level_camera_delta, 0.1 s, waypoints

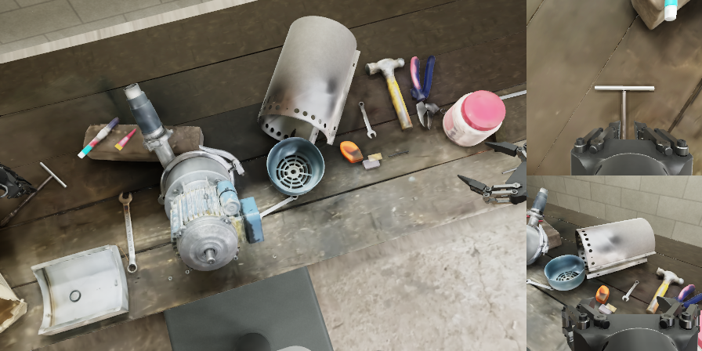R 416 810 249, -58 59 56, 67 -4 74, 89. L -572 1031 246, 6 100 7, 76 0 -65, 21. Camera 1073, 0 97 26, 100 0 0

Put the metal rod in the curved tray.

L497499500502500499499
